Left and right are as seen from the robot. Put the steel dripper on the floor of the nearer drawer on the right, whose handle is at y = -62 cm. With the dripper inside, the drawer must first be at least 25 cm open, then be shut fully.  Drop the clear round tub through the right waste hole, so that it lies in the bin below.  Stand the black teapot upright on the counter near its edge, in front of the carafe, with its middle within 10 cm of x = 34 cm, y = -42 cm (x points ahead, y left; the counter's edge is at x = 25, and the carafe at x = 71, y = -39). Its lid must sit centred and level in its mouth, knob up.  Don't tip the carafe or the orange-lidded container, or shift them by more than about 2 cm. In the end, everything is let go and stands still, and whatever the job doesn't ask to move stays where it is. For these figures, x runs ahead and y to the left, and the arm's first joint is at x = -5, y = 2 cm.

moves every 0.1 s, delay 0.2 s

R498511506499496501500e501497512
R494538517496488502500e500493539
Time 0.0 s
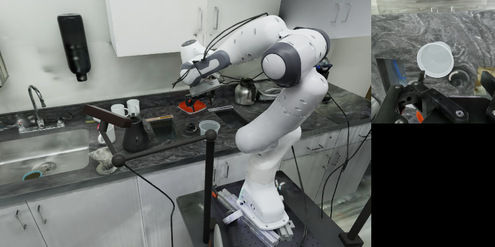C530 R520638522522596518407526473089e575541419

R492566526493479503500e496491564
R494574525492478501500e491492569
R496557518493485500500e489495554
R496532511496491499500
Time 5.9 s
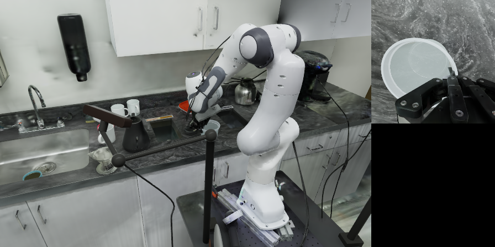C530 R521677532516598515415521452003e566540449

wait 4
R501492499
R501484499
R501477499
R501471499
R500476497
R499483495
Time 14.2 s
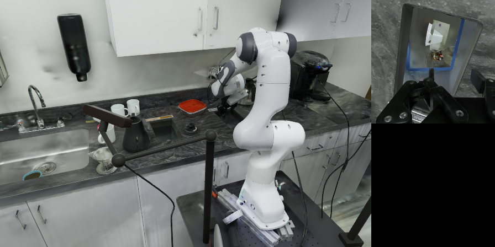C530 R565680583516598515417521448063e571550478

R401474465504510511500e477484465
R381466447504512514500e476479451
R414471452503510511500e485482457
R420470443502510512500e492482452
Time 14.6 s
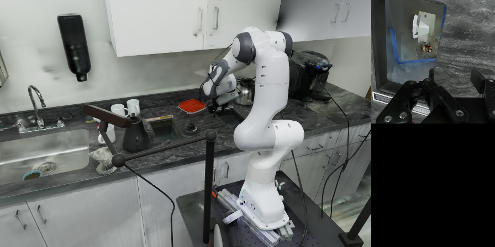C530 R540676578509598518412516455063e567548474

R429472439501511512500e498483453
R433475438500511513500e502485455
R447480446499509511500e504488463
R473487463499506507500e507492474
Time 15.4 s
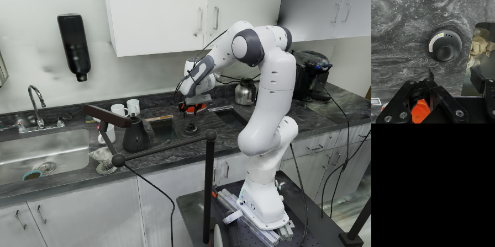C530 R505665556496598520405502468063e562542457

R502498493
R502498493
R502498495
R501498497
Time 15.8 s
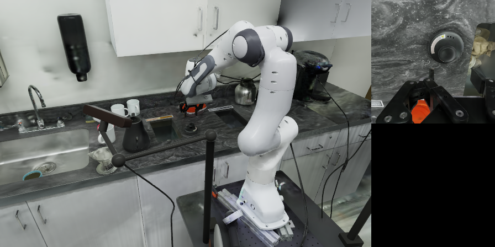C530 R505665555495598519405501470063e563542457

R500499498
hold
hold
hold
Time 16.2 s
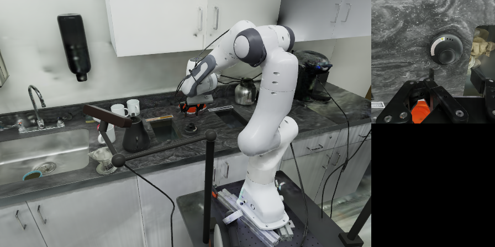C530 R506665554495598519405501470063e564542456

hold
hold
hold
hold
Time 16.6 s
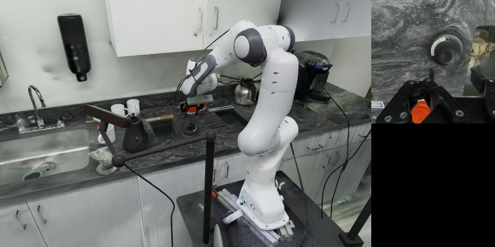C530 R506665554495598519405501469063e563542456

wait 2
R500510501
R501520501
R502529501
R502533501
R502532502
R503527504
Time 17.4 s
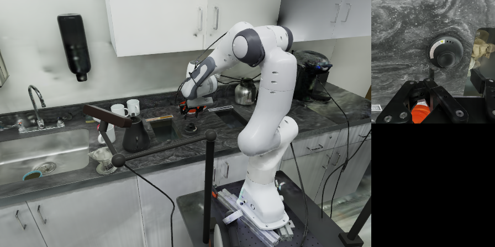C530 R506670553494598519405500469063e562543458

R503522504
R503516504
R504513504
R504511505
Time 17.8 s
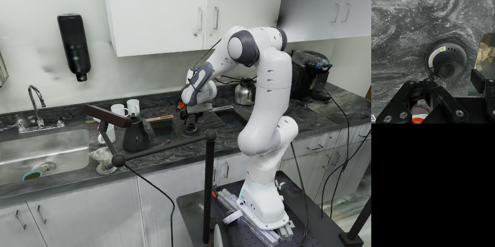C530 R505678553494598519405500469063e559544463

R504511505
R504512504
R504512504
R504509504
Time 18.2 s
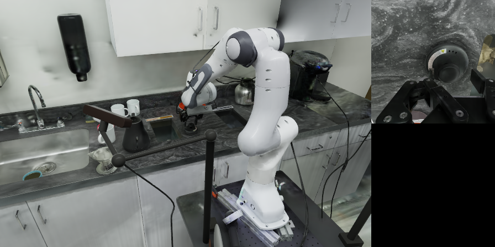C530 R505680553494598519405500469063e558545464

R504506504
R504503504
R504502504
R504501504
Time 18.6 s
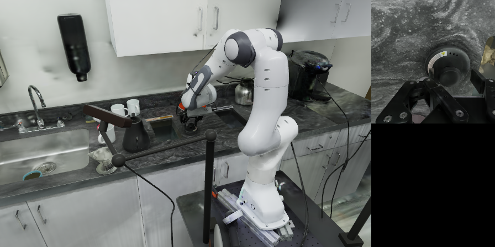C530 R505682553494598518405500469063e558546465

R503501503
R501501502
hold
hold
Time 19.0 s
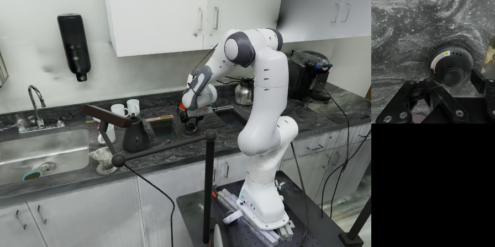C530 R506682554494598519405501469063e558546466

hold
hold
hold
hold
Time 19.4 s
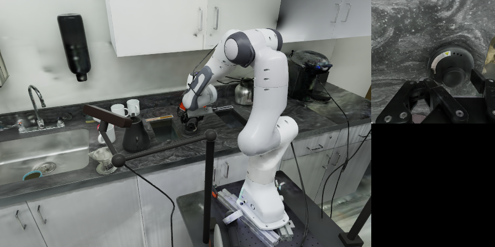C530 R506682554495598519405501469063e558546466

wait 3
R500500500500500500460
R500500500500500500460
R500500500500500500460
R500500500500500500460
R500500500500500500461
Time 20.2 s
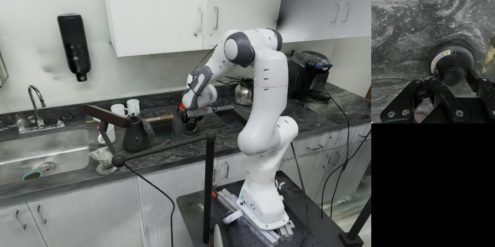C530 R506682554495598519405501469039e558546466

R500500499500500500463
R500500499500500500463
R500500499500500500463
hold
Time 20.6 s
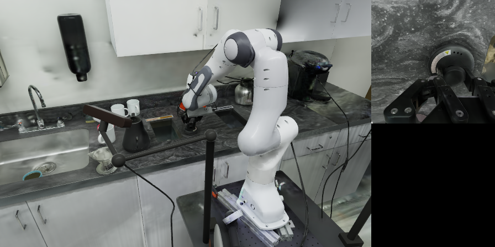C530 R506682554495598519405501469038e558546466

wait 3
R500493499
R500487499
R500481499
R501475499
R502477497
R502482496
R502488495
R502492495
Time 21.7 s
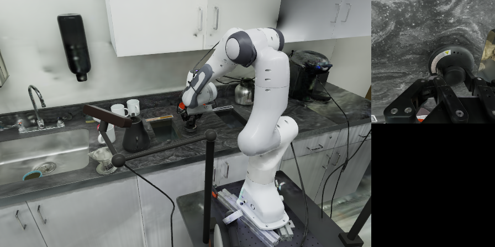C530 R506678555494598521405501470038e559545464

R502494495
R502494495
R501494496
R501495497
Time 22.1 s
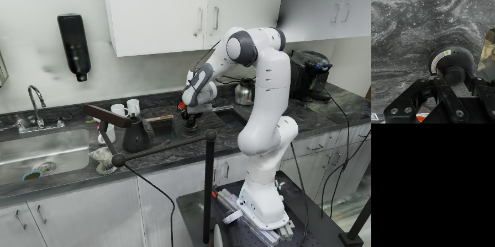C530 R506677555495598520405501470038e559545463

R501497498
hold
hold
hold
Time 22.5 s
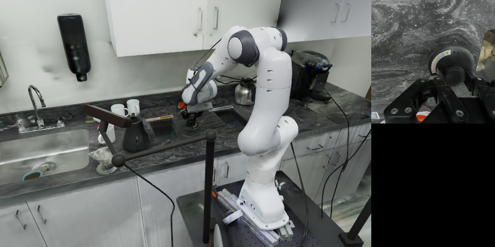C530 R506675554495598520405501470038e560544462

hold
hold
hold
hold
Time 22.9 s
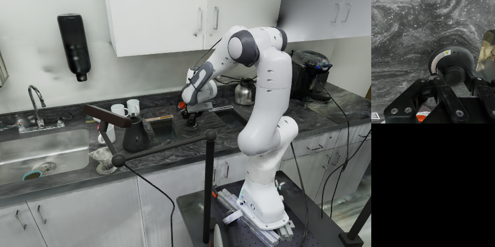C530 R506676554495598519405501470038e560544462

hold
hold
hold
R490495500500499500490e498500499
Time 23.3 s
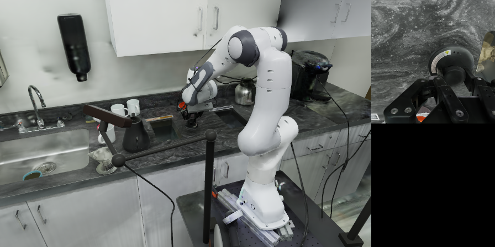C530 R506675554495598519405501469038e559544461

R465481496500497500490e495500495
R430460488500495500490e490499490
R396437474500494500490e486498484
R414446477500497500490e489498486
R406435464500497500490e489498484
R407428452500497499490e488499484
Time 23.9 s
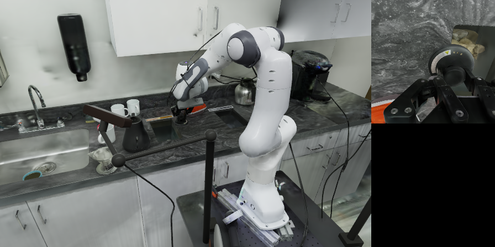C530 R480661546492598519408500461038e557543457

R403420440500497499490e487499483
R430440455e490500489
R446447459501500498490e491501491
R468465476e492501496
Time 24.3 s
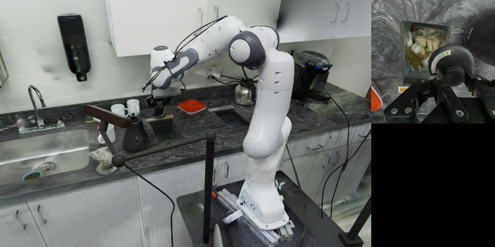C530 R453640528490598517410498456038e555543452

R482479490502502497490e493502500
R491490499502502498490
R498497506502503498490
R500500508502503498490
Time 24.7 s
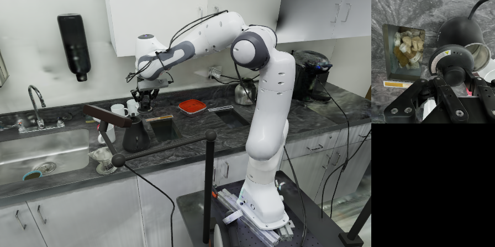C530 R447633521489598516411498454038e555542450

R501500508502503498490
R500500508502503498490
R500500508502503498490
R499501506502502498490
